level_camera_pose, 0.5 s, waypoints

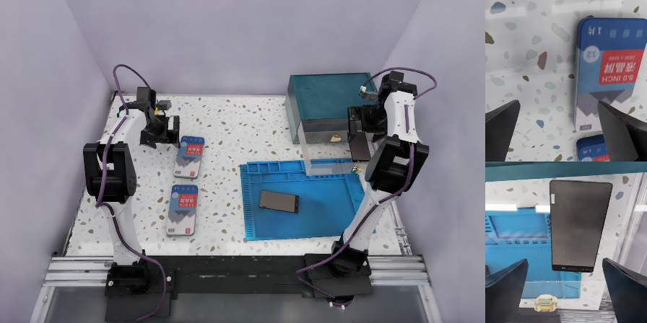R 438 807 590, -5 97 24, 100 4 3, 85. L -263 884 604, 17 92 35, 99 -15 -8, 86. Camera 957, 2 86 52, 100 -2 0
R610702397495597524600504503085 L434721401517592535599485492086

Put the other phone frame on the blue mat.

R612706399500596527600500498086
